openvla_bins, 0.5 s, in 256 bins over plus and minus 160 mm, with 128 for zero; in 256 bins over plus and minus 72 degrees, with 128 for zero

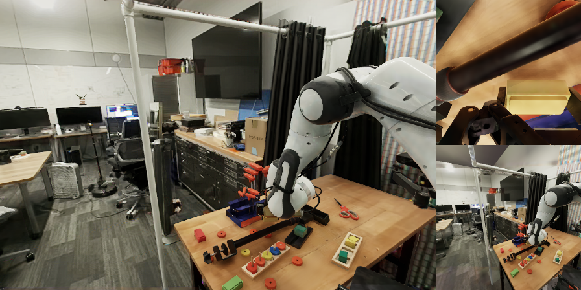R 239 336 973, 3 80 60, -100 1 3, 63. Camera 606, -2 -97 -24

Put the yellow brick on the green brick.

85 117 38 126 106 124 72
